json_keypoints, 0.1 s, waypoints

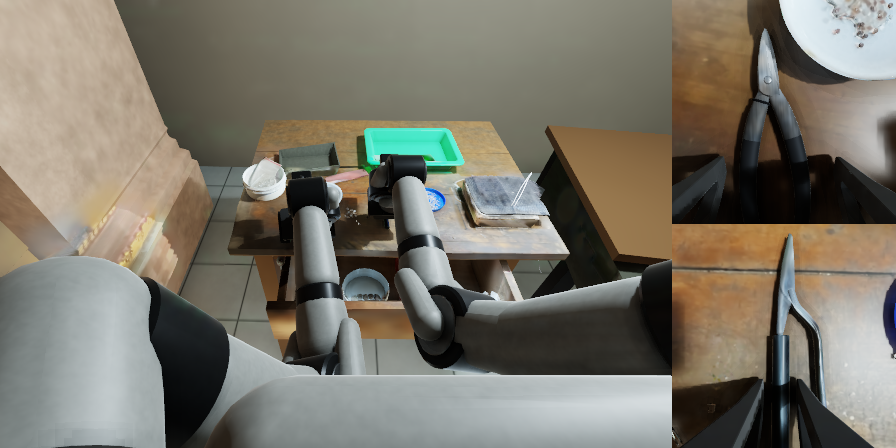R 637 -64 13, 50 0 -87, 1 -100 1, 21. L 573 123 13, 50 8 -86, 15 -99 0, 69. Base. Camera 62 57 574, 69 0 -72, 0 -100 0
{"right": {"points": [577.1, -63.9, 117.4, 636.9, -43.8, 13.3, 637.2, -84.5, 13.5]}, "left": {"points": [513.7, 113.3, 116.9, 580.0, 78.8, 13.1, 566.6, 166.4, 13.3]}, "base": [0.0, 0.0, 0.000]}

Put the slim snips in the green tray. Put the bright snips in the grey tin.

{"right": {"points": [577.7, -63.7, 119.5, 636.8, -53.3, 15.1, 636.8, -73.3, 15.1]}, "left": {"points": [513.6, 112.2, 116.7, 578.2, 90.4, 12.8, 568.4, 154.9, 13.6]}, "base": [0.4, 0.3, 0.001]}
